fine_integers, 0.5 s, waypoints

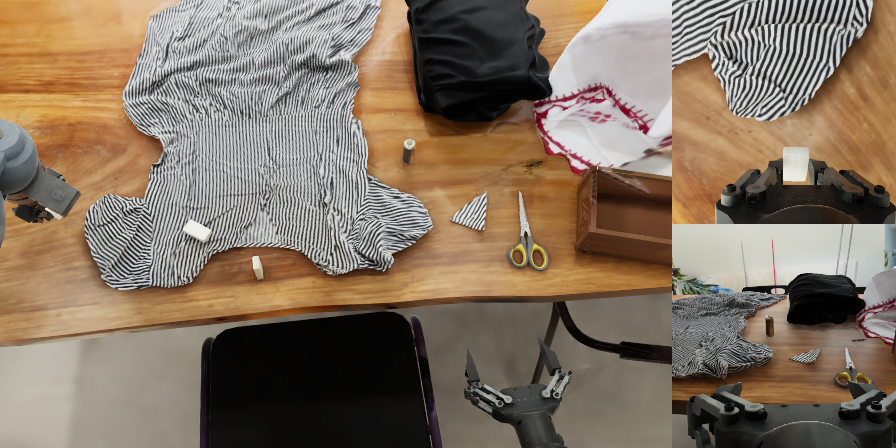R 420 -211 107, 95 15 -29, 15 -99 0, 103. L 671 538 72, 28 24 -93, -88 44 -15, 25. Camera 143 -7 966, 48 4 -87, 2 -100 -4
41961,-21076,10664,-24373,-1850,-18170,10320,67072,53787,7202,-14863,23307,742,2469

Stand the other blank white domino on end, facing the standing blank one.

41961,-21076,10664,-24373,-1850,-18170,10320,61804,36155,12124,-20997,23382,-4332,1384
